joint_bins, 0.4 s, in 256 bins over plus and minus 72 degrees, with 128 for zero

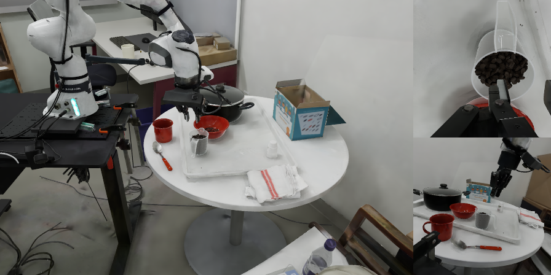R joints -39 18 18 -133 13 149 -109, 493 -149 185, 6 22 -97, -97 24 0, 35. Camera 570 -1215 767, -2 85 -53, 100 3 1

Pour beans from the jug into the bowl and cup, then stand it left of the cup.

126 128 130 128 126 128 129 103
